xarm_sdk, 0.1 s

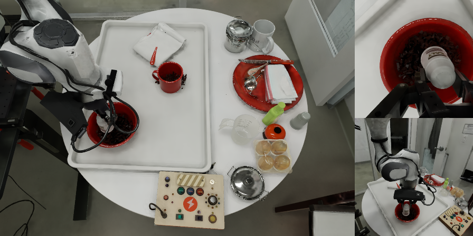R 443 -99 102, -1 0 -100, -71 71 1, 36. Camera 643 -440 741, 2 45 -89, 100 -7 -1
arm.set_servo_cartesian([443.0, -99.3, 101.7, 179.5, -0.3, -135.0])
arm.set_gripper_position(361)

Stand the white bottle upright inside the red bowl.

arm.set_servo_cartesian([451.8, -99.9, 75.4, 179.8, -0.1, -135.0])
arm.set_gripper_position(0)
